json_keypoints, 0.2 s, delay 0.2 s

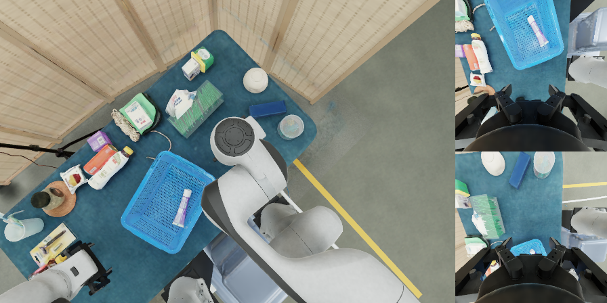R 337 -247 313, 2 1 -100, -100 0 -2, 85. L 328 260 306, 0 1 -100, -100 -2 0, 85. Camera 288 -201 1016, 8 -6 -99, -62 -79 0
{"right": {"points": [334.6, -247.7, 433.1, 389.3, -246.6, 314.1, 284.4, -246.6, 312.1]}, "left": {"points": [327.4, 259.1, 426.4, 275.0, 259.2, 306.3, 380.0, 261.5, 306.4]}}

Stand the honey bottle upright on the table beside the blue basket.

{"right": {"points": [344.1, -288.5, 411.3, 389.1, -291.2, 292.1, 303.5, -283.9, 290.6]}, "left": {"points": [366.2, 294.1, 401.5, 304.9, 301.2, 285.9, 409.6, 302.6, 278.2]}}
